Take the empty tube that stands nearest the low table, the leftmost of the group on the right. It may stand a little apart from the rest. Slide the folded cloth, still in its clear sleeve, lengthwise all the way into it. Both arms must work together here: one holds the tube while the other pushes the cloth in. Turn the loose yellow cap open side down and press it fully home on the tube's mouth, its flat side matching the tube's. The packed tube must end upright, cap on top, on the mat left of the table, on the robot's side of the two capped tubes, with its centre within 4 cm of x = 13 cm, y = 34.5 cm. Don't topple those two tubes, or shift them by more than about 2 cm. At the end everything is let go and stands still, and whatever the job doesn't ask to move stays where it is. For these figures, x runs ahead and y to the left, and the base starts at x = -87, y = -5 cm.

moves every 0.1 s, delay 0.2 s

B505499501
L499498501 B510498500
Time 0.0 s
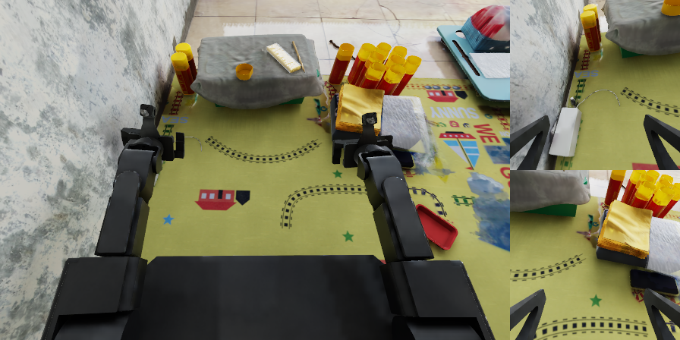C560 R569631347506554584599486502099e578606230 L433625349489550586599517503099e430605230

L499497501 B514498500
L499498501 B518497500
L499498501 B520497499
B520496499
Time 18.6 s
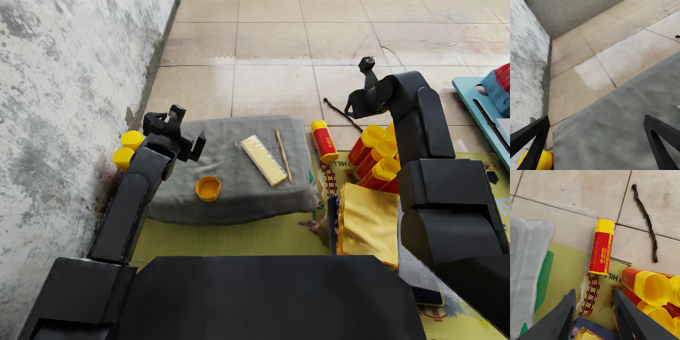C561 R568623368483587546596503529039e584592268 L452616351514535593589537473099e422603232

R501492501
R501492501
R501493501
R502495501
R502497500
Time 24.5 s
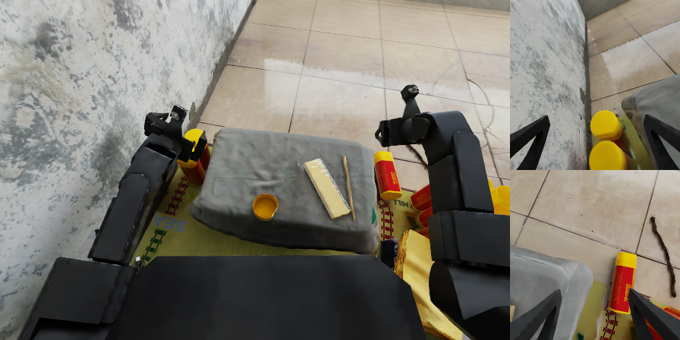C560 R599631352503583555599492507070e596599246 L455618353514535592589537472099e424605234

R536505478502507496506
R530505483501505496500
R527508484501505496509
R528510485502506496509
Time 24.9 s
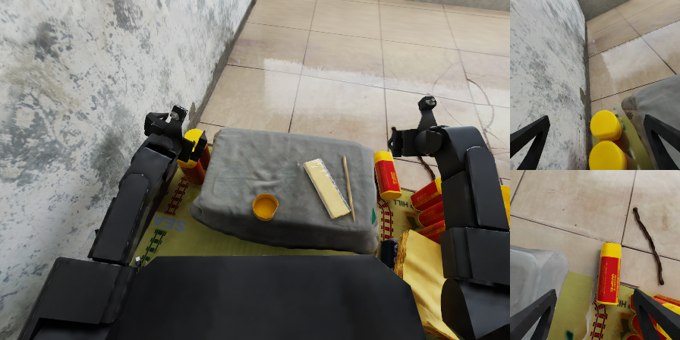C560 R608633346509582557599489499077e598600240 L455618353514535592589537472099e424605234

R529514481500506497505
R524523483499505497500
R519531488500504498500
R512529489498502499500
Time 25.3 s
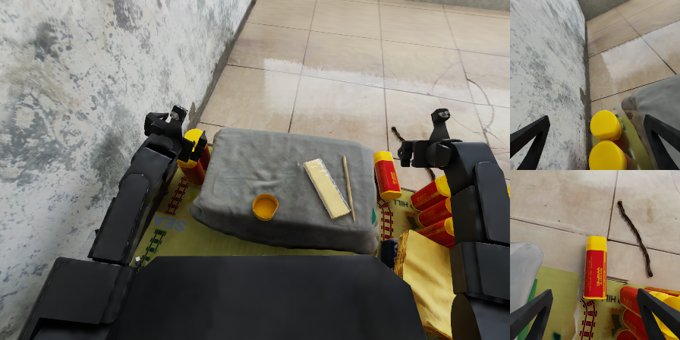C560 R616637342516578560599486492085e600600235 L455618353514535593589537472099e424605234

R507534488496502499500
R504536494
R500538494
R498540494497500501500
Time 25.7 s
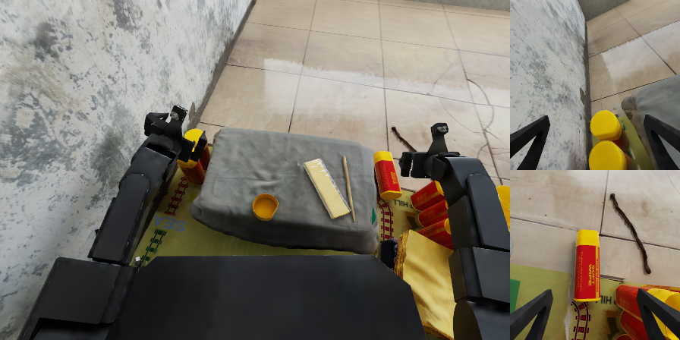C560 R621648340519577561598484490085e600600234 L455618353514535593589537472099e424605234

R496538497
R495538495497500501500
R494522501
R494515504
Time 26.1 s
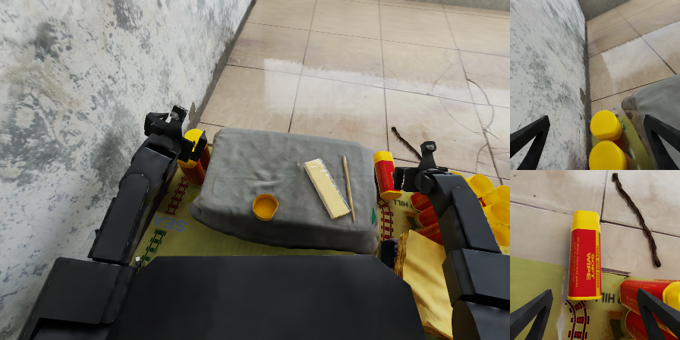C560 R621664335519579558598484490085e599600235 L455618353514535593589537472099e424605234

R496513506
R495515503
R495514502
R495511503
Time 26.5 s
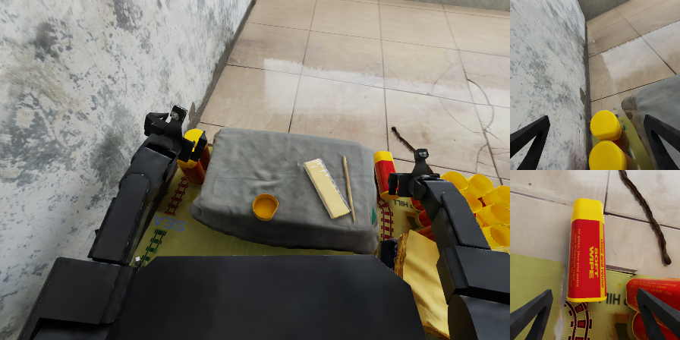C560 R621669335519579558598484490085e599600237 L455618353514535593589537472099e424605234

R495508505
R495507506
R494507505
R494508504
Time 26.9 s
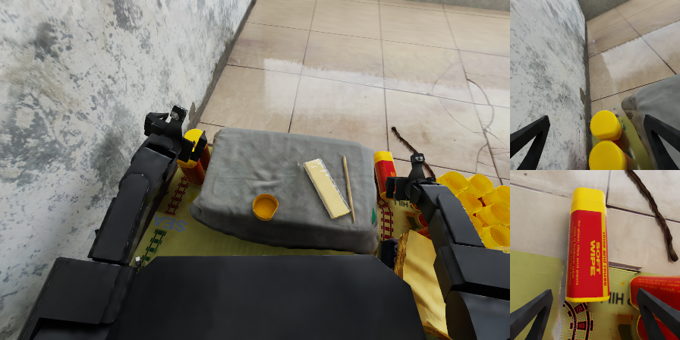C560 R621672335519579558598484490085e599600238 L455618353514535593589537472099e424605234

R494506504
R494503506
R495500507
R495499507
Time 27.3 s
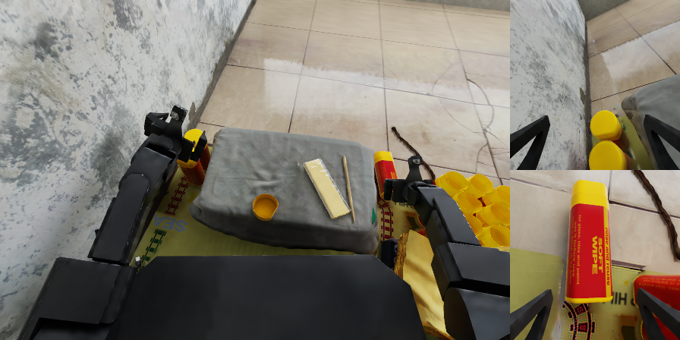C560 R621675334519580558598484490085e598600239 L455618353514535593589537472099e424605234

R495499506
R495499506
R496499505
R498499502
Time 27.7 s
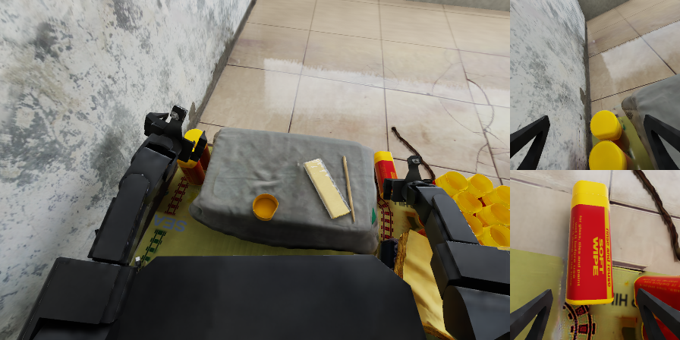C560 R620675336518580558598485490085e598600240 L455618353514535593589537472099e424605234

hold
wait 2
R500502500
R501504501
R502509502
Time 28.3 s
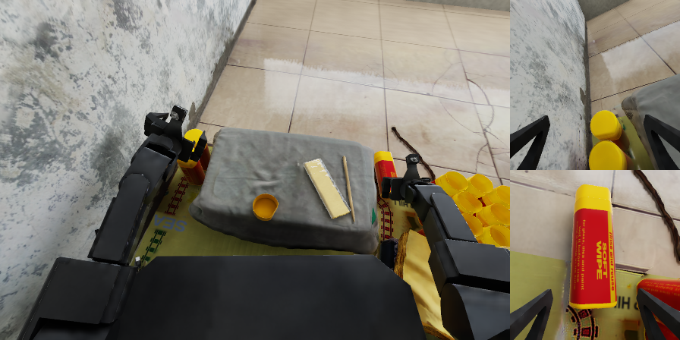C560 R620675336518579558598484490085e598600241 L455618353514535593589537472099e424605234

R503512503499500500500
R504518502
R504519501
R505514498497501500500
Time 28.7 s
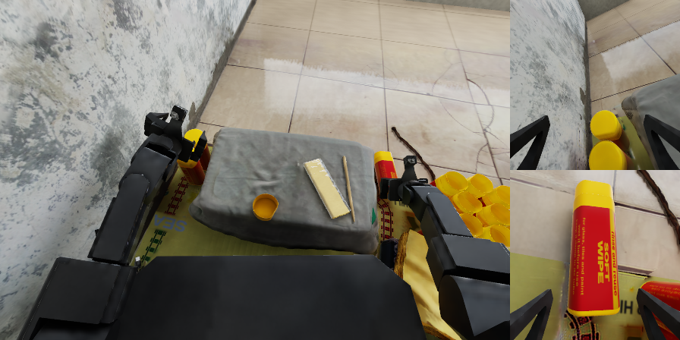C560 R620679338518579559598484491085e598599245 L455618353514535593589537472099e424605234

R504512497497501500500
R504511499
R504510500
R504507499
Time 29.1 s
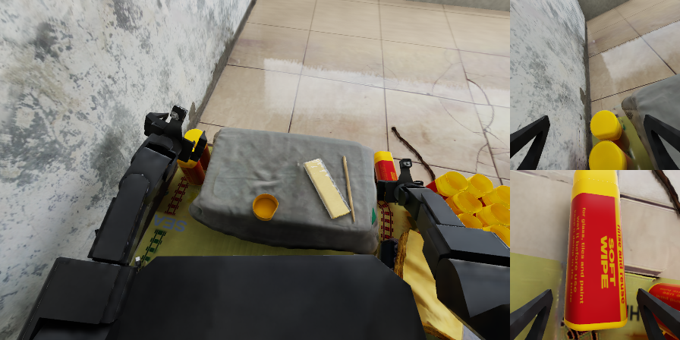C560 R621685338518580557598484490085e598597252 L455618353514535593589537472099e424605234

R504507497
R504507498
R504507499
R504505500
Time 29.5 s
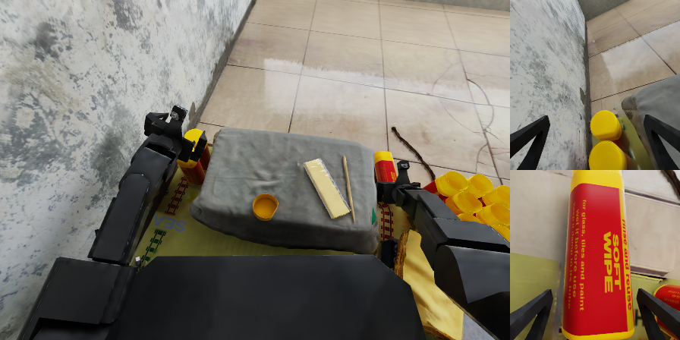C560 R621688338518580557598484490085e598596256 L455618353514535593589537472099e424605234

R504504498
R504503497499500500460
R504501498499500500460
R505499499499501500470
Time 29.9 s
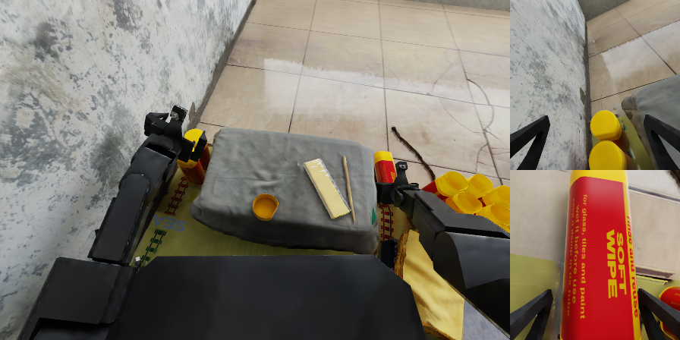C560 R621689338518580557598485490071e598594260 L455618353514535593589537472099e424605234

R505497500500500499476
R505497500500500499476
R505498499500500499476
R504498499
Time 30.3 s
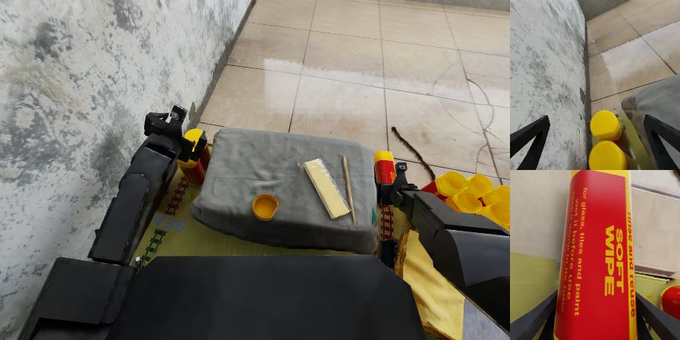C560 R621690338518581556598485490065e598594261 L455618353514535593589537472099e424605234

R502499499
R502499500
hold
R501500498
R501500499
hold
hold
R501500498
R501500498
hold
R501499501
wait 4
R501497499
R501495498
R501483502
